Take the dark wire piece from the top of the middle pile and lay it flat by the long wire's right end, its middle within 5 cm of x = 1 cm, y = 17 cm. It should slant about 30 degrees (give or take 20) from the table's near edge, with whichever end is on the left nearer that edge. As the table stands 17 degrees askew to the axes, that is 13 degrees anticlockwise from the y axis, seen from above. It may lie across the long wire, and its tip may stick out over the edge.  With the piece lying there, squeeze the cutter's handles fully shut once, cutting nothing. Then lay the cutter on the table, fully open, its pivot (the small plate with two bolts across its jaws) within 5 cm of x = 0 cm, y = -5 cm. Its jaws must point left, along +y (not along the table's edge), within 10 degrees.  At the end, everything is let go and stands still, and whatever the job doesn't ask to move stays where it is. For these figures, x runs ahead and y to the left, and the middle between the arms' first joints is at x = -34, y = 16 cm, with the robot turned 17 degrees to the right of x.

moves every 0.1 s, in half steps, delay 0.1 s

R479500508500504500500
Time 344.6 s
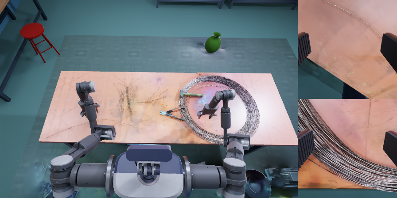C561 R613821381501600499600499499073e635787327 L402808380498600492577506564074e423784339

R451496522503506503500 L502502496
R418492534503508503500 L502504496
R398490543503512503500
R386488547504510506500
R387488545504512506500
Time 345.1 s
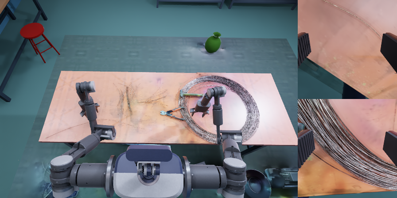C561 R596821388500600498599500488073e622786333 L402808380498600492577506564074e423784339

R385490544504512506500e424478535
R386490542502510505500e426474531
R390488544503510503500
R387486545504512506500
R386486542502512505500
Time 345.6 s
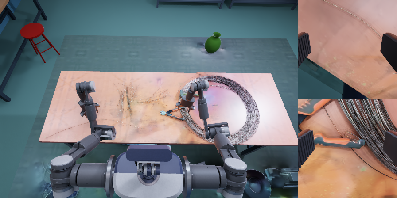C561 R569821399498600500597502474073e602780340 L402808380498600492577506564074e423784339

R385488540502512505500
R386486542502512505500
R386486542502512505500
R385484540502512505500
R386486538502512505500
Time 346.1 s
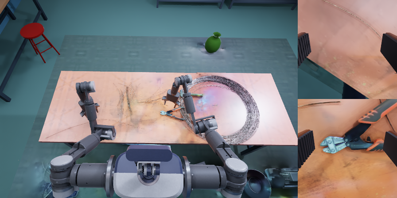C561 R543821410497600501592503461073e582769345 L402808380498600492577506564074e423784339

R389492539504512506500
R390500537502512505500e445424517
R415528526501506503500e463438515
R442548523
R458550512
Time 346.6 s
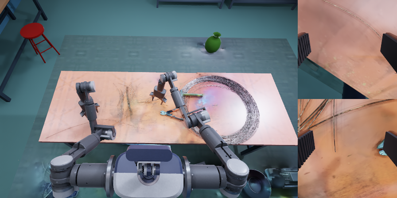C561 R522829418495600502588505453073e569755348 L402808380498600492577506564074e423784339

R467544505
R475526507
R484512502
R488508503e504490506
R489506504e507490505
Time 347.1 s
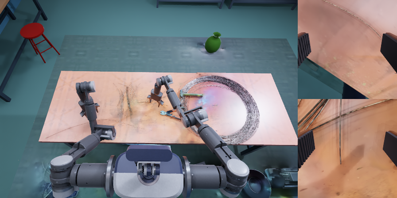C561 R517837418494600501588506454073e565752348 L402808380498600492577506564074e423784339

R495498507
R491492505
R489494504
R489492504
R489492504
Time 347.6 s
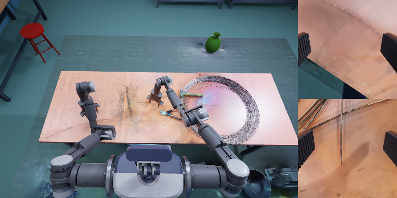C561 R518838418495600502588505453073e566751349 L402808380498600492577506564074e423784339

R489492504
R495494502
R497496503
hold
hold
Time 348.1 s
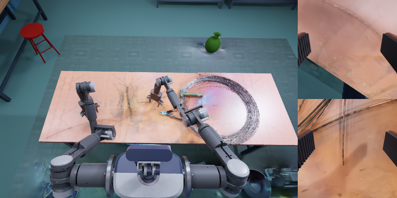C561 R518837419495600503588506454073e566751349 L402808380498600492577506564074e423784339

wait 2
R494502499500502500495
R490504498500506500495
R490504498499504502492
R492506499499500502492
R496506500500500500492
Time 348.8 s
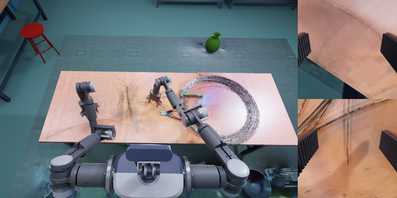C561 R516838419494600503587507451064e565749349 L402808380498600492577506564074e423784339

R496506500500500500492e498484504
R498506499500500500492e500484504
R506506502501500498492
R504508502501500498492
R500506500500500500492
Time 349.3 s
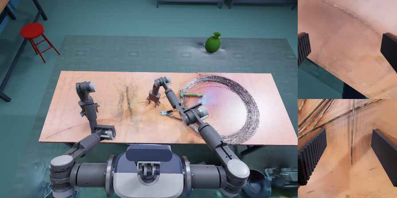C561 R515840419494600503587507451049e565747349 L402808380498600492577506564074e423784339

R500504500500500500492
R500502500500500500492
R500500500500500500492
R500500500500500500492
R500500500500498500492
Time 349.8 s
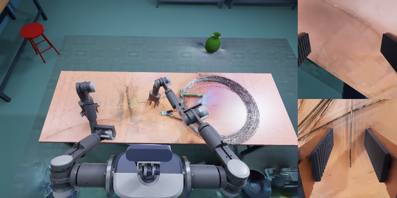C561 R515841419494600503587507451033e565747349 L402808380498600492577506564074e423784339

R500500500500500500492
R500500500500500500492
R500500500500500500492
R500500500500500500492
R500502500500500500492
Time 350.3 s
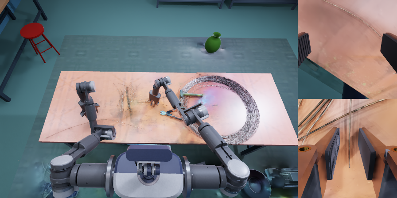C561 R515840419494600503587506451019e565747349 L402808380498600492577506564074e423784339

R500502500500500500492
R500500500500500500493
R500500500500500500495
R500500500500500500495
R500500500500500500495
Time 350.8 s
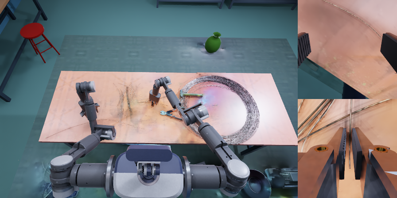C561 R515840419494600503587506451003e565747349 L402808380498600492577506564074e423784339

hold
hold
hold
hold
R500492500500500500506
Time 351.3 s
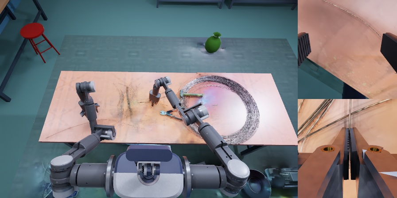C561 R515840419494600503587507451001e565747349 L402808380498600492577506564074e423784339

R500484500
R502468501
R501454503
R500450504
R502448501
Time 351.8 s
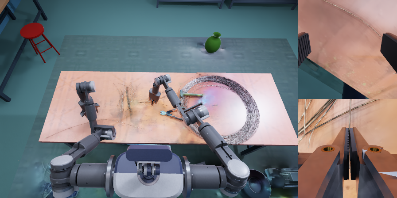C561 R514832419494600502587507451001e565747350 L402808380498600492577506564074e423784339

R500458504
R500472504
R502486501
R500496500
Re503490503
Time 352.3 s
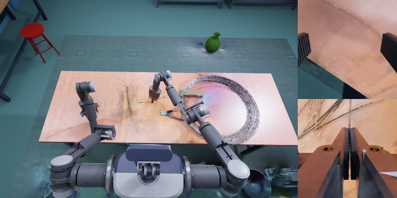C561 R515825419494600503587507451001e566745350 L402808380498600492577506564074e423784339

Re503490503
R507498505
hold
hold
hold
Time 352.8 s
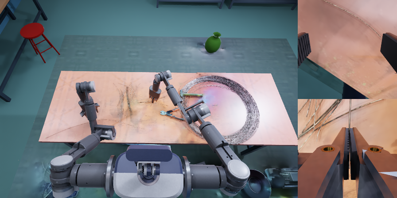C561 R515825419494600503587506451001e567745351 L402808380498600492577506564074e423784339

hold
hold
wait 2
R497500488500484500500
R493498475500466500500
R489498460500448500500
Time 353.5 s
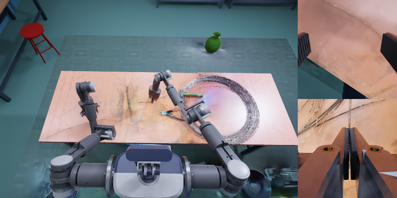C561 R514824417493600502593507463001e568747350 L402808380498600492577506564074e423784339

R486498446500434500500
R486500446500432500500
R486500446500432500500
R485500443501432498500
R485500443501430498500
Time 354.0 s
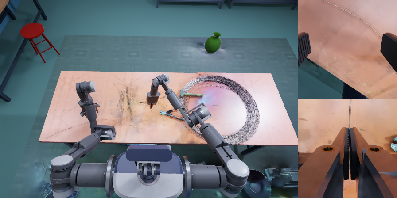C561 R510823402493600497596507528001e571754349 L402808380498600492577506564074e423784339

R484502445500430500500e514506502
R484502445500430500500e514504502
R493504447501430498500
R486504446500430500500
R485508443500430500500
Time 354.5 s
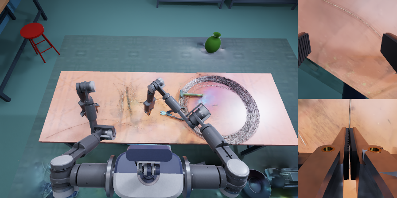C561 R506823387496600493556508583001e573757348 L402808380498600492577506564074e423784339

R484510441500430500500
R483512443500430500500
R483512443500430500500
R483514443500430500500
R483514443502430501500
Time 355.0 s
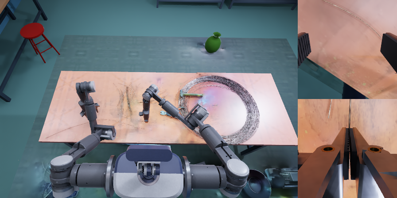C561 R502826372501600492490508599001e572759347 L402808380498600492577506564074e423784339

R485514443502432501500
R486516446501432498500e494494499
R489530460501452498500e494500498
R492542477500472500500
R498540488500488500500
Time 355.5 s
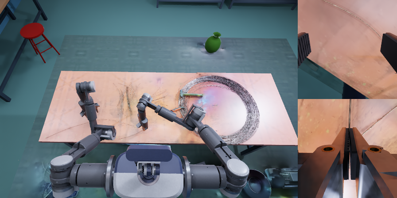C561 R498832360504600494443508581001e571761345 L402808380498600492577506564074e423784339

R501538494
R501528498
R501522498
R501512498498500499516
R501504498498500499516
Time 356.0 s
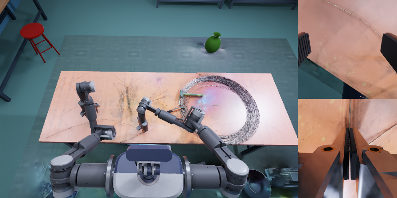C561 R498839359505600494442508581004e571764344 L402808380498600492577506564074e423784339

R498500499500498500512
hold
hold
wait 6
R500476500
R502452501
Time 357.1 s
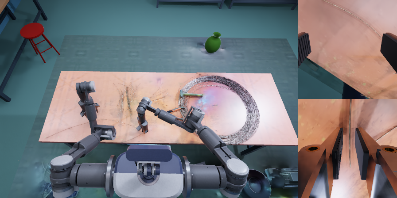C561 R499839359506600493441509580014e572763345 L402808380498600492577506564074e423784339

R523442523502514501511
R545438548504526502511
R563454566504532502520
R572468575506538502515
R580474578506540501523
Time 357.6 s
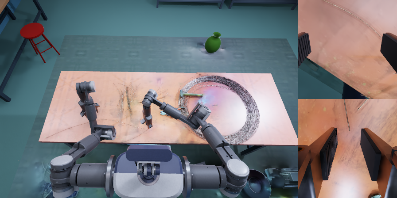C561 R510825370503600495461506592034e581759349 L402808380498600492577506564074e423784339

R580474578504538500516
R577474575504538502523
R580474576504540502516
R579480575504540502523
R579484575504540502516
